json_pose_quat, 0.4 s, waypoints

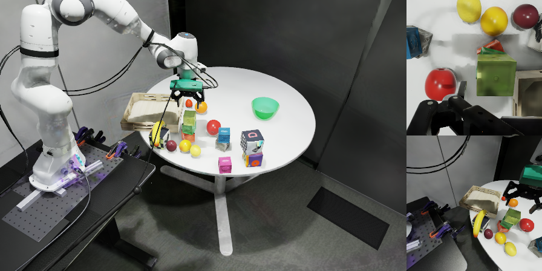R 465 -326 200, -2 -1 -100, -34 94 0, 88. Camera -551 -917 1039, 68 34 -65, 46 -89 1
{"arm": {"position": [0.465, -0.326, 0.200], "rotation": [0.011, 0.171, -0.985, 0.003], "gripper": 0.088}}

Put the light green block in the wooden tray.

{"arm": {"position": [0.467, -0.328, 0.142], "rotation": [-0.002, 0.174, -0.985, 0.002]}}
